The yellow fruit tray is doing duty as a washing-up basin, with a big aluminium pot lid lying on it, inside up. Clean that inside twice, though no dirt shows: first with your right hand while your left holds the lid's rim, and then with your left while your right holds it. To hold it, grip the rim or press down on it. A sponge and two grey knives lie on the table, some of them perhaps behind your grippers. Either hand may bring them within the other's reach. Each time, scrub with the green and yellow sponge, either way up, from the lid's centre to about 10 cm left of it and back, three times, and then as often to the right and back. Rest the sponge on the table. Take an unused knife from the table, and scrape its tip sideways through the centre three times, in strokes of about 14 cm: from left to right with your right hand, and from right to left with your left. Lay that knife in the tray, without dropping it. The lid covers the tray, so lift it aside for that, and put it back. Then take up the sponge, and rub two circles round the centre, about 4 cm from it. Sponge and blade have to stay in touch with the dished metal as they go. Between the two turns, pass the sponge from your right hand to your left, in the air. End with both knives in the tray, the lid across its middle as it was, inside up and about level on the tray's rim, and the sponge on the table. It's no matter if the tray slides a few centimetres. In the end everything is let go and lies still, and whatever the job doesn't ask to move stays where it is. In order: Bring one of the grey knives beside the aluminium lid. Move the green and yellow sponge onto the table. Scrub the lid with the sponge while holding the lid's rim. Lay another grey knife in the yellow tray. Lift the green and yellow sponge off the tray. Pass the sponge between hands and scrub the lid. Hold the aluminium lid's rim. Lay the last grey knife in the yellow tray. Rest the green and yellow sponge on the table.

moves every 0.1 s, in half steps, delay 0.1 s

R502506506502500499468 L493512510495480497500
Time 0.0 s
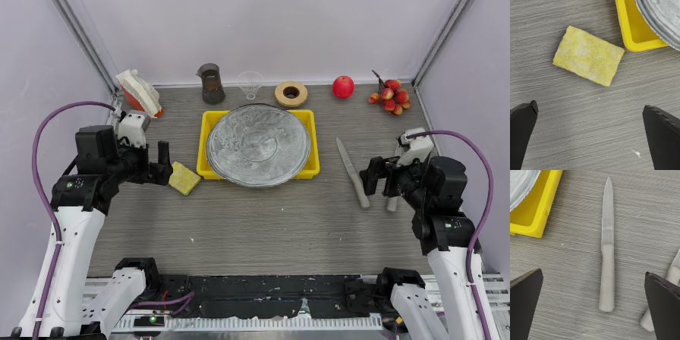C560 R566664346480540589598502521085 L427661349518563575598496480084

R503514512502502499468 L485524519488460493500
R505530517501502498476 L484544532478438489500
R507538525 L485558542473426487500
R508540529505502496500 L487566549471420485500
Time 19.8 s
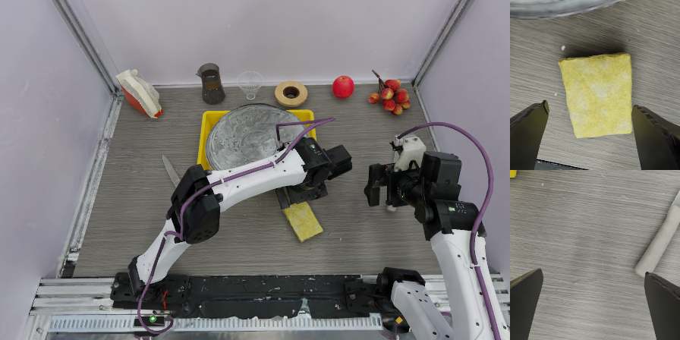C560 R571674339487566574599501517084 L515690337491593535594497533066

L469418544543488432500
R489506497500506500500 L468426548545488429500
R478512494500510500500 L463430548546488427500
R451522487500508500500 L453428546551488421500
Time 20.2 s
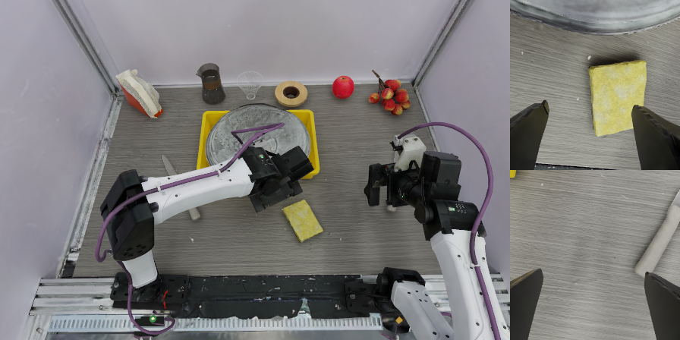C560 R570674339488566574599500516084 L501685338509587548588471537066

R432534480501508502500 L442420545556490418500
R420548473499508504500 L430416540559492415500
R420554473499508504500 L427410537561494412500
R420550475501510504500 L425408536562494410500
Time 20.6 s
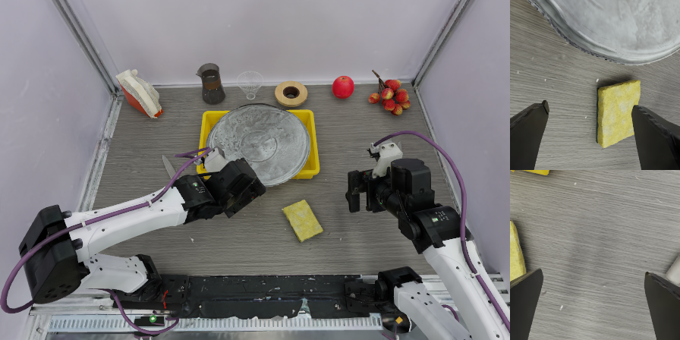C560 R555678335482565574597500523084 L483683340528570566571439535066

R421548478501510504500 L424406532564496411500
R419546479501508504500 L445424534556490412500
R420550481501508504500 L468440534547486410500
R419556479499506502500 L510472528530490423500
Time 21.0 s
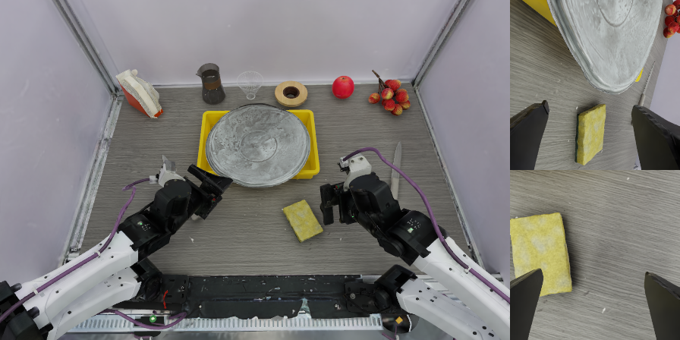C560 R537683330476564573595502530084 L465683344537540584535411527066

R418558475498502501500 L533498522515492434500
R437550476499502498500 L541506513507498452500
R457542479499502496500 L538506508505500465500
R487530489501506496500 L530472510513502471500
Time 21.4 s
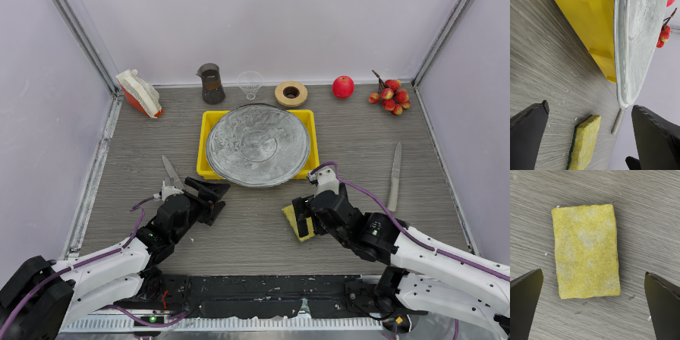C560 R525689326473566570594502535084 L467698344538546580526412539066

R505522496501508496500 L525438516521502471500
R515516500501508496500 L524426518524502475500
R516516498501506496500 L520436513521502480500
R516518498500506494500 L518444512520502482500
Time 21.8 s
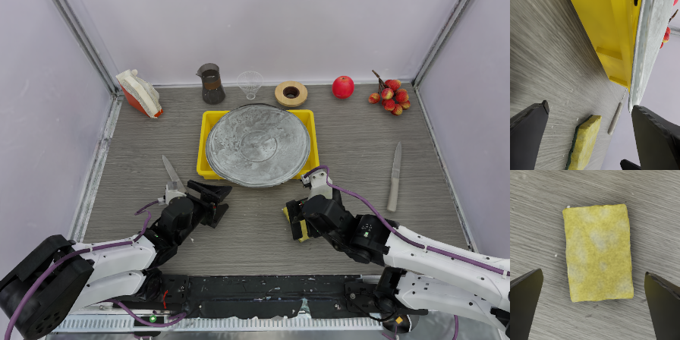C560 R523690326473566570594502534084 L468697344539543581521410538066

R516518498498506494500 L515448510518504484500
R513518496498504494500 L513452509517502487500
R511516495 L510464506514502490500
R507512496 L507476504509502493500
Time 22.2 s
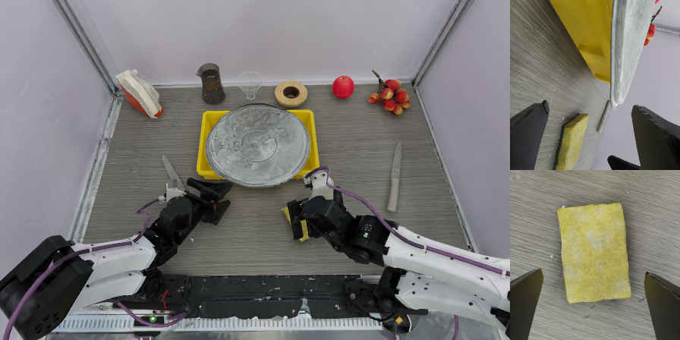C560 R525691326476566571595501532084 L470692346542536584516407532066

R503506497 L504490501
hold
L499506498
L499506498
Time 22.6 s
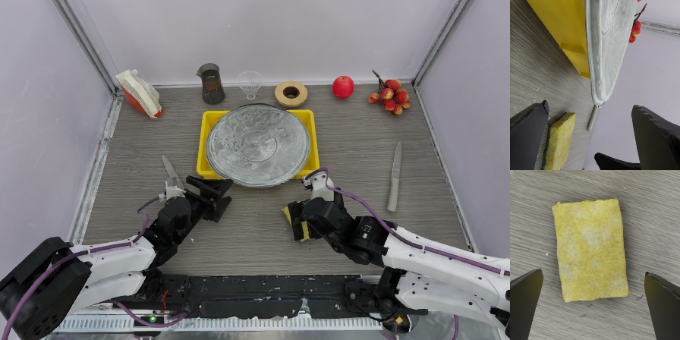C560 R525692326476566571595500532084 L470690346542532585514405529066

L499506498
L499506498
L499506498
L499506498
L499506498
L499506498
L499506498
L499506498
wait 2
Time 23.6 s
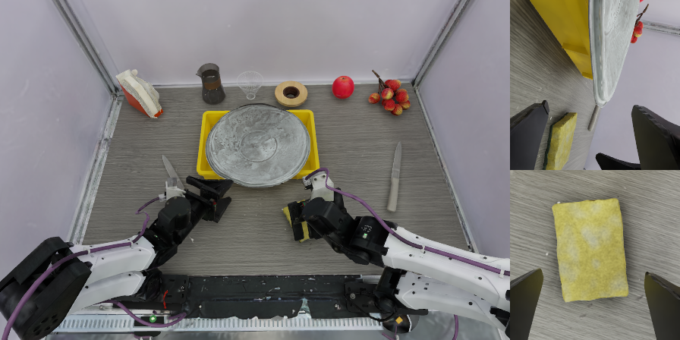C560 R525692326476566571595500532084 L470690346542533584514406530066

hold
R486510508503492503500 L507482510508500492500
R473518516506484507500 L517464522517500485500
R472540520507480509500 L524460535521500480500
R474552520505478509500 L527452544526500476500
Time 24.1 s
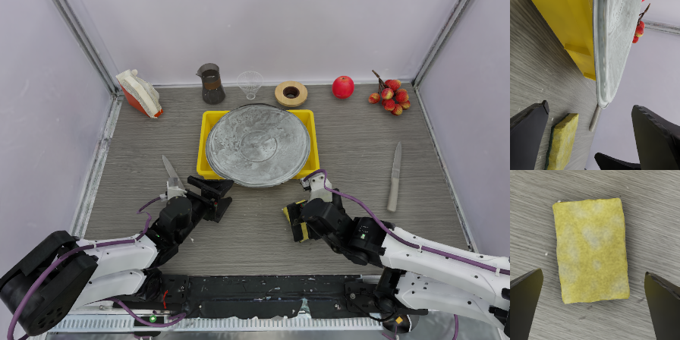C560 R524696326474567570593499536084 L471692347543534584515406530066

R478548519505484509500 L529450550526500474500
R478538517505488511500 L530446554527498472500
R478532510505492511500 L529446560527496472500
R486534508505496509500 L530454562523496473500
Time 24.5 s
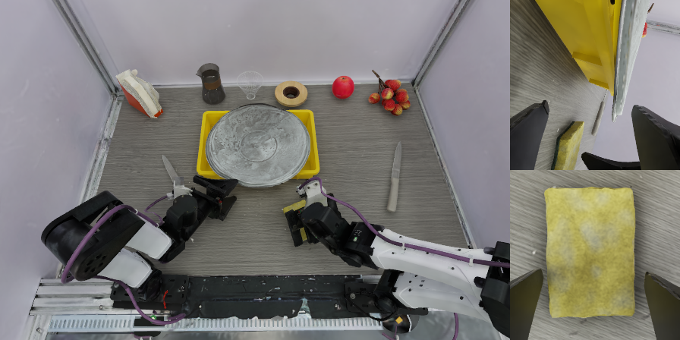C560 R525707326471568568591498540084 L475697352544531584512405528066

R490524507504498507500 L523460554520496476500
R490514507502498508500 L519464547517496479500
R486498510505498509500 L514458534515496481500
R486494510505498509500 L509458526514496484500
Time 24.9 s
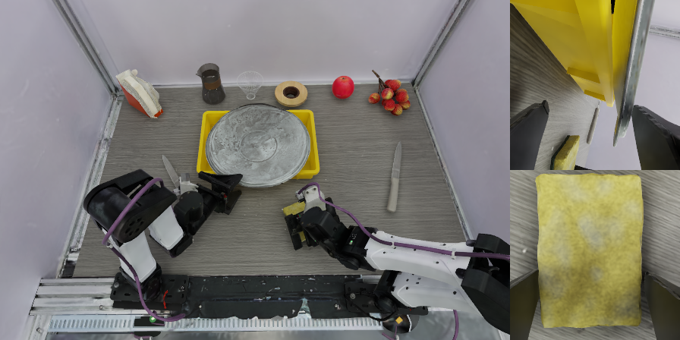C560 R525710326471568568591498540084 L477698356544528585509404526066

R491496507502498506500 L506456521513496486500
R493498504502498506500 L505460519511496487500
R493496504 L503464520509496487500
R493496504 L503464520509496487500
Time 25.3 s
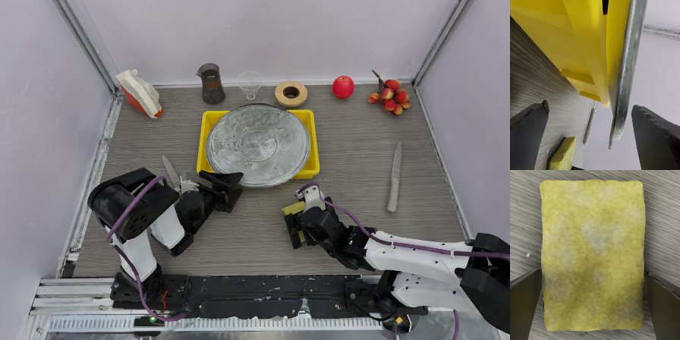C560 R524710327471567568591499541084 L478697357545525586507403525066

R495496504 L503468518509498489500
R497498503 L501474512508498492500
R499498502 L500486506505500495500
L502494499
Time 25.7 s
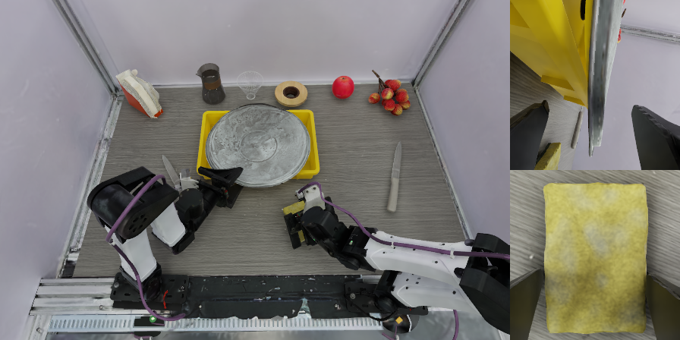C560 R524710327469567568591500541084 L478693359545520587502402521066

hold
L501504498
L501506498
L501506498
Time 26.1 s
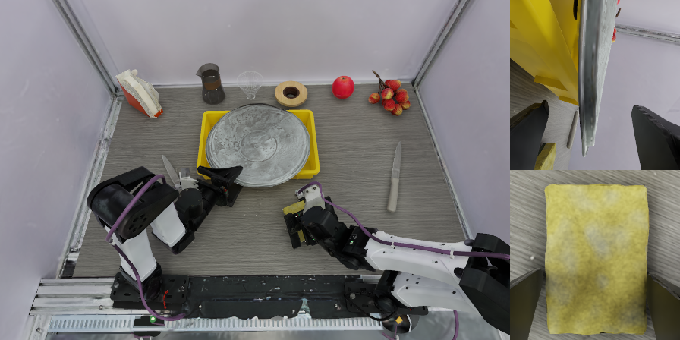C560 R523710327469567568591501541084 L478692359545519587502402521066

L499506498
L500506500
L500506500
L500504500
L498504501
hold
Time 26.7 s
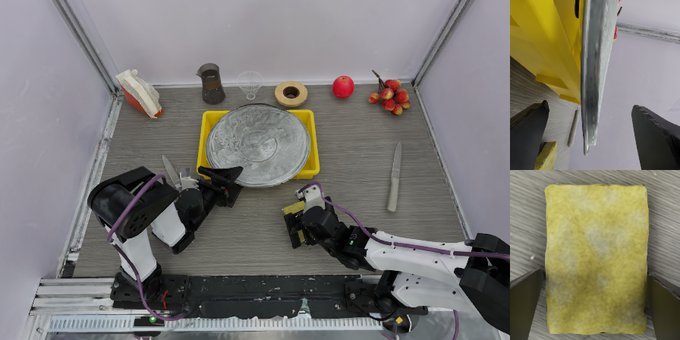C560 R523709327469566568591501541084 L478693359545519587502402521066

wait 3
R500500500499500498460 L500502500499500502460
R500500500499500498460 L500502500499500502460
R500500500500500500460 L500502500499500502460
R500500500500500500460 L500502500499500502473
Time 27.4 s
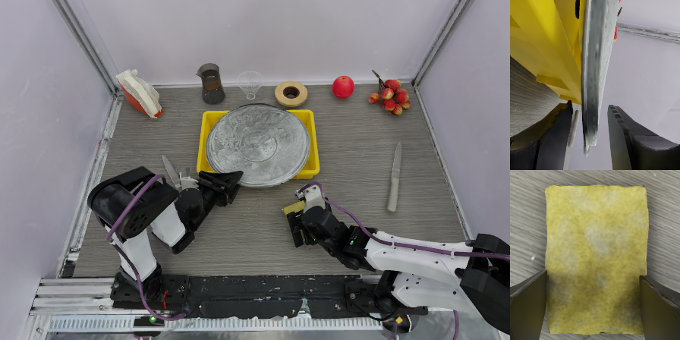C560 R523709327469566568591501541068 L478693359545520587502402521024

R500500500499500498460 L500500500501500502477
R500500500500500500460 L500498500500500500492
R500500500500500500460 L500498500500498500492
L500498500499498498493
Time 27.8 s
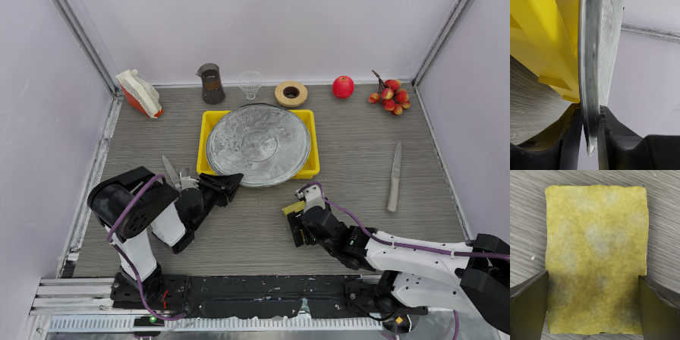C560 R523709327469566568591501541067 L478693359545520587503402521009

R509478495494498493490
R518456489488496487490
R513402496488496487490
R500358506492496494490
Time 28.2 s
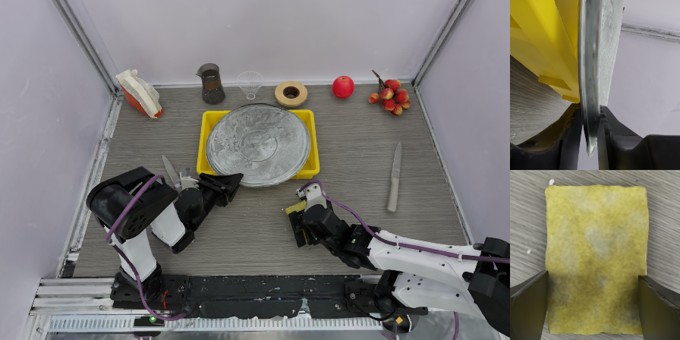C560 R525704327471569566591499541067 L478693359545520587503402521009

R476336532498498501490
R463340548501498502490
R447386585501504502490
R431430617501510502490
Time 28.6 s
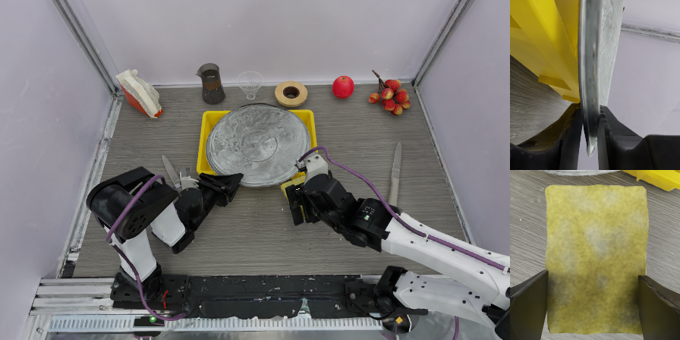C560 R518676336468564570592502540067 L478693359545520587503402521009

R431478640499518498490
R433500647499522496490
R434500649501524498490
R434494651504526499490
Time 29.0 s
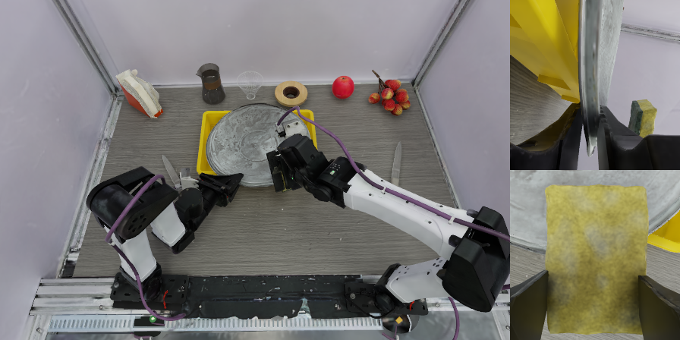C560 R509678357479570569595498531067 L478693359545520587503402521009

R427490655507526502490
R425494656507524504490
R433514633511520509490
R443534607514516513490
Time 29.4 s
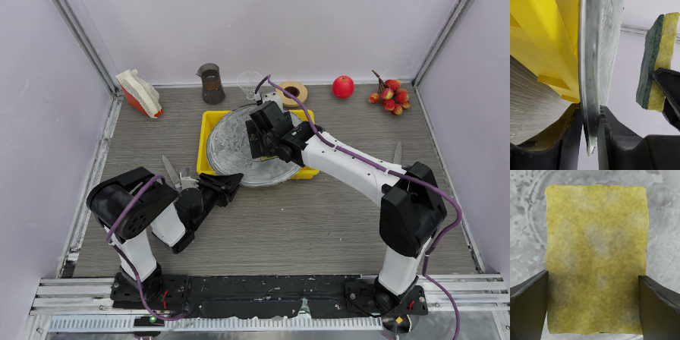C560 R496680382485567572598499522067 L478693359545520587503402521009

R474572557508512508490
R488590530508508506490
R498582515505506505490
R507580504502506499490
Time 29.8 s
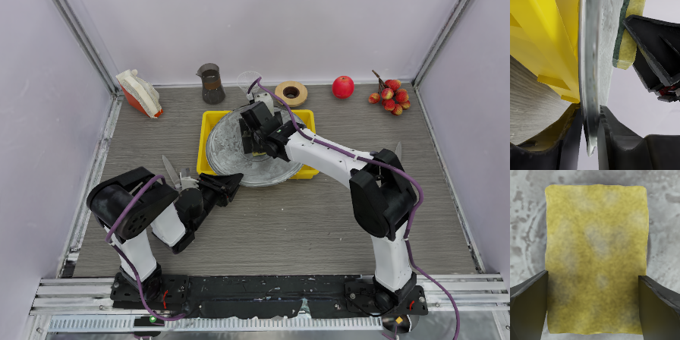C560 R495692385486568572598498520067 L478693359545520587502402521009

R508568498495506497490
R515570487490504493490
R522584475482502486490
R528598465477502484490
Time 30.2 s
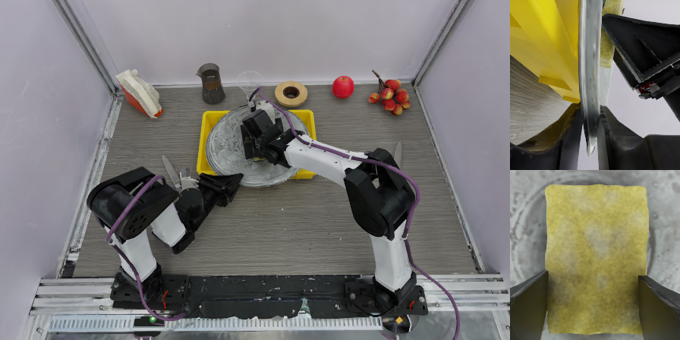C560 R495695385486567573598499520067 L478693359545520587504402521009

R528596467477502484490
R528594467477502484490
R528592467477502484490
R528592467477502484490
R528592467477502484490
R528592467477502484490
R528592467477502484490
R528592467477502484490
R528592467477502484490
R528590467477502484490
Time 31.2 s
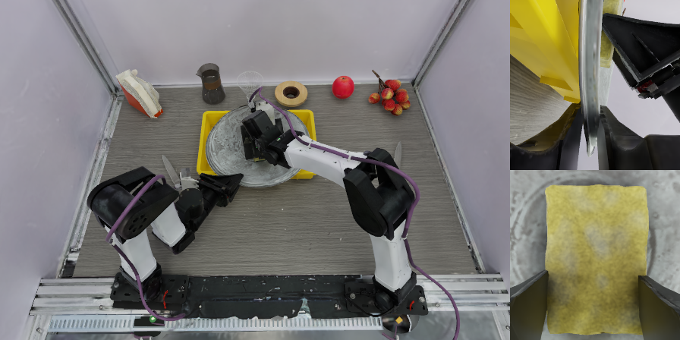C560 R495695385486567573598499520067 L478693359544520587504402521009

R528590465477502484490
R528592467477502484490
R528592467477502484490
R528592467477502484490
